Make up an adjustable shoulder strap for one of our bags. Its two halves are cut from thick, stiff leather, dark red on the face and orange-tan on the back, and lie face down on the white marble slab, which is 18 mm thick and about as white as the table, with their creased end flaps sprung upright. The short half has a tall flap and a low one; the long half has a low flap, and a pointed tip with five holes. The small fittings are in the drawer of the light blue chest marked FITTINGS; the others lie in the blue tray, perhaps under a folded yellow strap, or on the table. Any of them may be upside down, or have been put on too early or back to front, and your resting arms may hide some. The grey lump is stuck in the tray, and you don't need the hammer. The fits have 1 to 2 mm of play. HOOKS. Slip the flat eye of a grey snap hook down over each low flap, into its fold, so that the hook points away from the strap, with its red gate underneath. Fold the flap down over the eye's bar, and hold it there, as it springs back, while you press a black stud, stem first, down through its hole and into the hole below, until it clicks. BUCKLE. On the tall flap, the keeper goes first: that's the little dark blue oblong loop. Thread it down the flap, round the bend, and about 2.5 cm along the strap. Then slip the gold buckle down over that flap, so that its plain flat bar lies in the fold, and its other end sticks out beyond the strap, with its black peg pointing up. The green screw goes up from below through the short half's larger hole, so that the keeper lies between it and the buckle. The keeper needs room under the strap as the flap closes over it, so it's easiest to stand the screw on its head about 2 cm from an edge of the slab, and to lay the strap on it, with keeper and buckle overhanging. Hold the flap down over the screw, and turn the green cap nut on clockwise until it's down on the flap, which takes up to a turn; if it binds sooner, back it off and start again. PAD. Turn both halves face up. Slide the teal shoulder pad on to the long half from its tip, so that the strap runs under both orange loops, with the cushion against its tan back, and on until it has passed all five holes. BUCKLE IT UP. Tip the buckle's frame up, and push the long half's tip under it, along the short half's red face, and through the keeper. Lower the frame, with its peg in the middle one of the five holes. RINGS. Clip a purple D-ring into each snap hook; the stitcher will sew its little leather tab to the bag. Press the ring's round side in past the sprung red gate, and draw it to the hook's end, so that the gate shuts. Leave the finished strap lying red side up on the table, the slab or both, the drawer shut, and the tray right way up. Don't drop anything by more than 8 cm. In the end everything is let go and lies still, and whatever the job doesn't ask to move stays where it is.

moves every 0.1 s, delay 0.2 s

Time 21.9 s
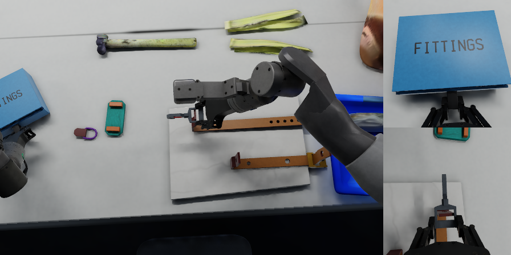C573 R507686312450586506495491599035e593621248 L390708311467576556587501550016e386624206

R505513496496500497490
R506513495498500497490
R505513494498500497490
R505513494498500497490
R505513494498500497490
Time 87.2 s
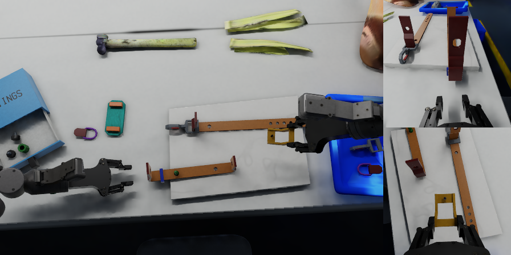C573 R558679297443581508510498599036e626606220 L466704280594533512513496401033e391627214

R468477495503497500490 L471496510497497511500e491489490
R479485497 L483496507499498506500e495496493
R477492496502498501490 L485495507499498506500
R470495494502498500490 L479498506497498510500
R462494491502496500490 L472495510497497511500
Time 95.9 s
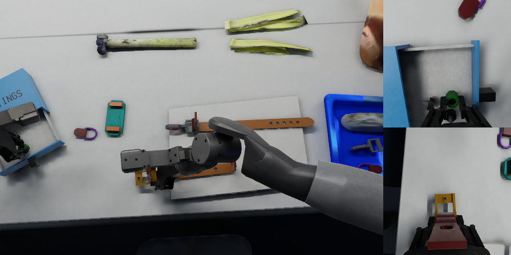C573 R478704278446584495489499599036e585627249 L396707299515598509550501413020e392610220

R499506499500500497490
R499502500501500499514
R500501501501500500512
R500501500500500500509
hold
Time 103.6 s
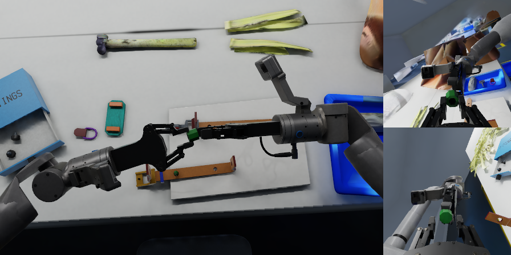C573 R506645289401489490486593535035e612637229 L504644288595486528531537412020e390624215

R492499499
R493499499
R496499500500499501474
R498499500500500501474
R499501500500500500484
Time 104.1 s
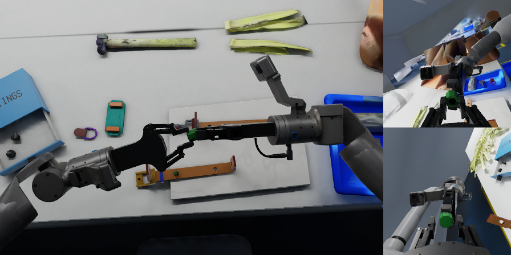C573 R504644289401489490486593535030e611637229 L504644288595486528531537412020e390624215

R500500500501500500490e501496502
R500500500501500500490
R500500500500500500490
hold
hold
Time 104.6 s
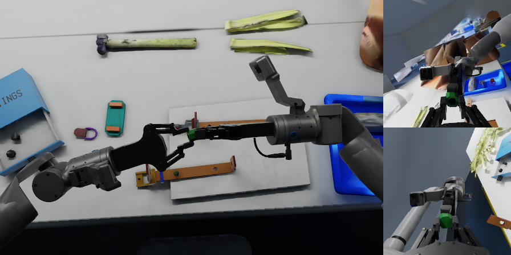C573 R503644289401489490486593535020e611636229 L504644288595486528531537412020e390624215

hold
hold
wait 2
L500500500500500500514
L500500500500500500514
L500500500500500500511
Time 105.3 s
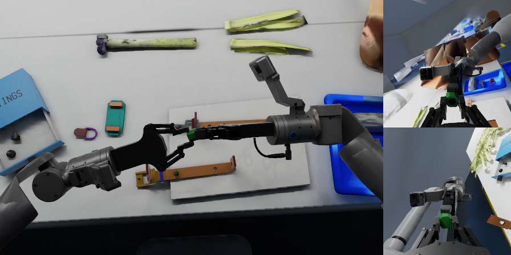C573 R503644289401488490486593535020e611636229 L504644288595486528531537412021e390624215

hold
hold
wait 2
R498509501506500494490 L485502496
R497518501511500488490 L471504493
R497519501513500486490 L465510495496501506500
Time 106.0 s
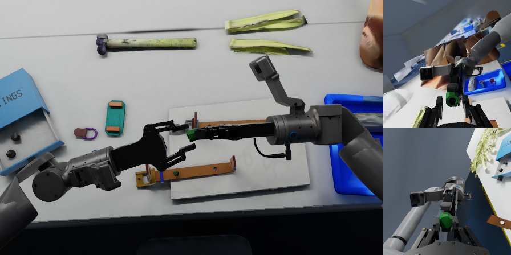C573 R503645289401490490487592536020e611636230 L503644288595486528531537412033e390623214

R497519501513500486490 L466514497492502512500
R498512501508500491490 L477506500495501510500
R498512501508499492490 L477505500495501510500
R498518502511498489490 L473510498492503512500
R498512501508499491490 L477507501494501509500
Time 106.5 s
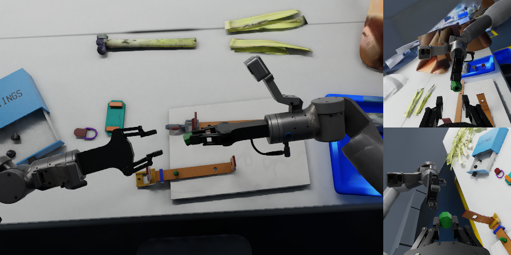C573 R502654290401512490505584554020e612633231 L488649286596501527525532409033e385619205

R497511500508498491490 L476507502495500510500
R497517500510497489490 L471511499492501513500
R497512501507498492490 L476506502495500509500
R497512501508498491490 L477505502495501510500
R497517501510497488490 L471511500492501513500
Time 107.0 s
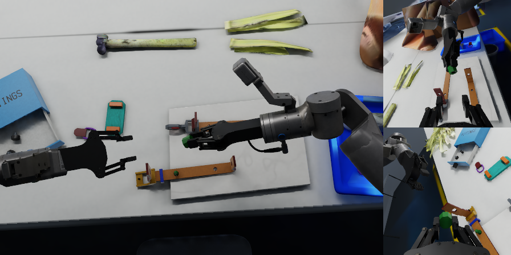C573 R501662290405531490516572567020e611630233 L475655286595523523518523404033e383614200

R496511500507497492490 L476505503495500509500e498500495
R497512500507496491490 L476506502495500510500
R498518501510495488490 L471512500493500513500
R497512500507496491490e494500505 L477507501495499510500
R497512500507496491490 L477506502495499510500
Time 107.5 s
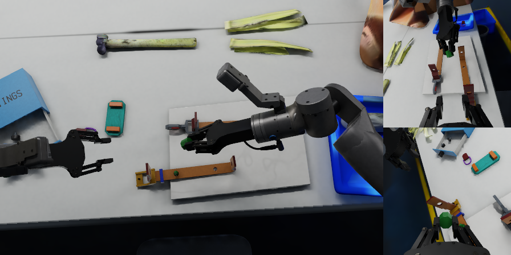C573 R500670291413548492524557578020e610628235 L463660285588544517513514402033e382613198

R497517501509495489490 L471510500493500513500
R496512500507495492490 L478506502495499510500
R497512500506495491490 L478506501495499510500
R498517502508494488490 L471511499493499513500
R497513501506495491490 L478507502495499510500
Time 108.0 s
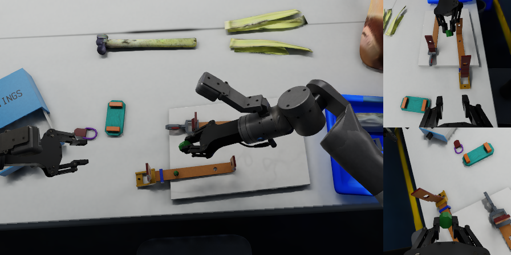C573 R499677291422563493525541587020e606627238 L450664285578562513513505401033e382611199

R497513501506494490490 L493502502498500503500
R499519502508493487490 L501500500
R496520501509491486490
R497521502509490485490 L501500499
R496521502508489484490 L501501499
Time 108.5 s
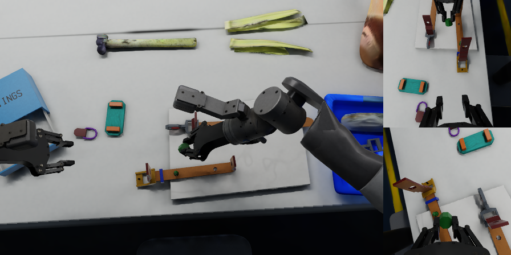C573 R498686292437578495521524595020e600623243 L443667286571570510514501401033e383610200

R497521502507490484490 L501501499
R497521502506489485490 L501500499
R498520502506489486490
R498512502504494491490
R498510501503496493490 Le500494500
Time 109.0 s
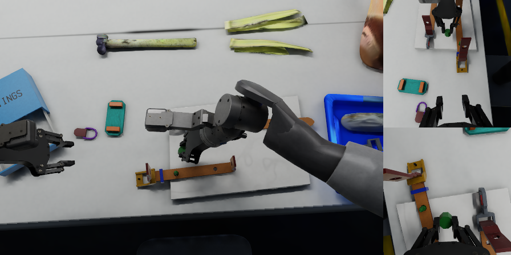C573 R497698292463593497505505600020e588618250 L443667285571570510513500401033e383610201

R500512502503495493490 Le500493500
R499511500502495493490
R499509502502496495490
R499507502501497496490
R500507501
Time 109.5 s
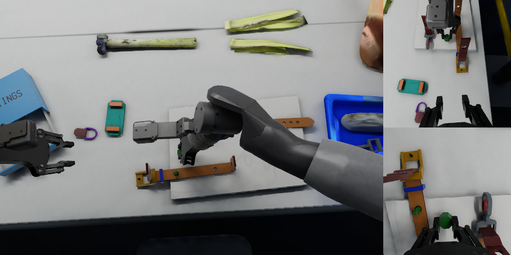C573 R496703292473596499498501600020e581616253 L443667285571570510513500401033e383609201

R500507501
R501508501
R500507500
R500504500501500499514
R500502500501500499514
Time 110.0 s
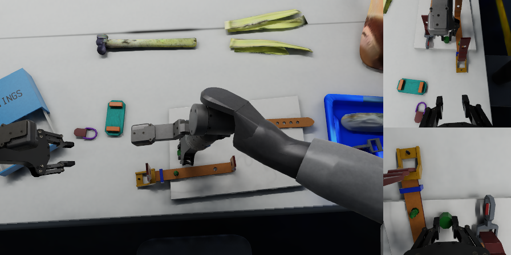C573 R496706293475597499496500600020e578616253 L443667285571570510513500401033e383608201

R500501500500500500511
hold
hold
hold
hold
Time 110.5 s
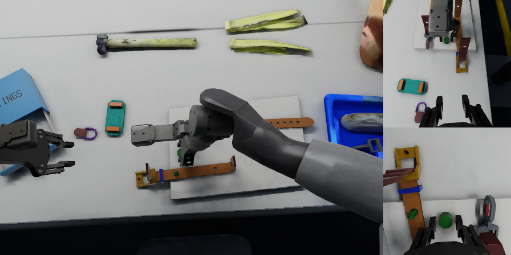C573 R496706293476597499496500600033e578616253 L443667285571570510513500401033e383608201

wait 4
R503485500
R507471500
R509462501501500502500
R509462500501499504505
R510462499500499505505
R506476500500500504500
R507476500500500505500
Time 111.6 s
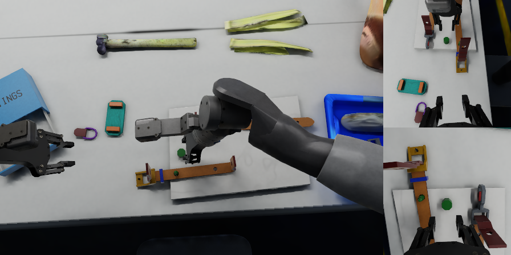C573 R500692292472596499495500600036e585610252 L443667285571570510513500401033e383608201

R509471496499499506500
R513463499500500508500
R507477499501500505500 Le500494500
R512486498500500507500 L515502501500501506500e503490508
R518487494499499511500 L528504503500501513500
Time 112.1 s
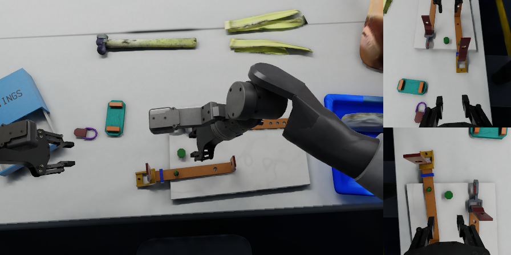C573 R504679291463593497494500600037e595605248 L443667285571570510513500401033e383608201

R523487496499500512500 L535502502500502513500
R521493494499499512500 L534501502500502512500
R522498493499499513500 L535500503500502513500
R522501494499500512500e526516476 L533498502500503513500
R522502494499500513500e523516476 L533498502500503513500
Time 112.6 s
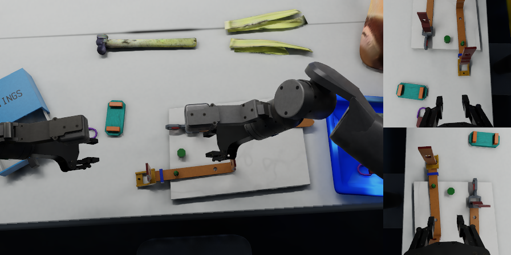C573 R513673290446584495491500600037e608607240 L456669287555583508512502401033e387603210

R522502493499500514500 L534500503499502514500
R523503494498500512500 L533500503499502513500
R521513495498500511500 L532501504500502513500
R521522495499500511500 L532502505500501514500
R520526494498500510500 L531502504499502513500
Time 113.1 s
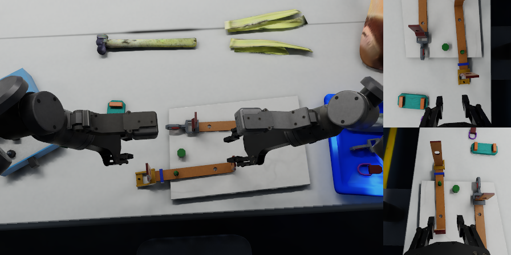C573 R523673287428569493489500599037e619614230 L474669289535594505508502400033e400596226

R516531495498501508500 L526510505499501511500
R512535497499501506500 L524519505500501511500
R511539496499500505500 L524525504499501512500
R505524498499500503500 L514516502499501507500
R505524498498501502500 L508521502499500505500e521499508
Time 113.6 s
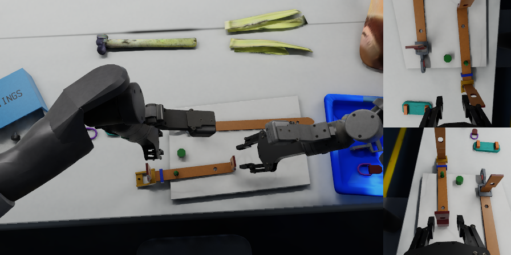C573 R531687285418557491489499599037e621621226 L489674292515599503505502400033e419593240

R505527499499500504500 L506530503500499505500e523504508
R507535497499500504500 L508534501500501506500
R505526497 L504524501499500505500
R503512498 L503520502499499504500
L502519503500499503500
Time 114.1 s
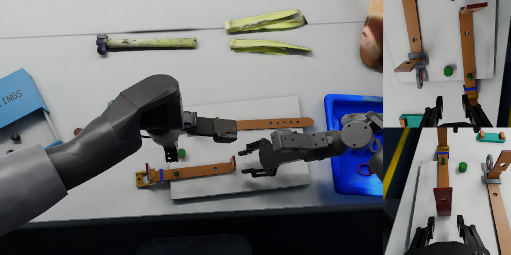C573 R534700285415552491488499599037e618627227 L495686292506600501504501400033e432595246

L502519501
L501515501500500502500
L500512502e511501502
L499510502500500503500e511499501
L497508503501500503500
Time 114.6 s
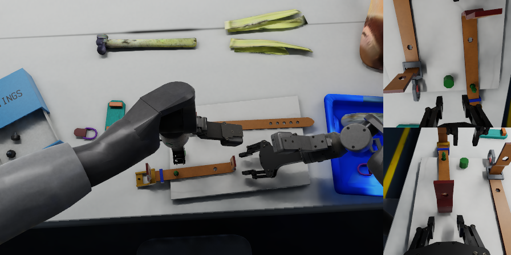C573 R534702284415552491489499599037e617628227 L498694292503600500504500400033e437600248

L498507503
L498508502
L499508502500500502500
L498506502e508498501
L498503501
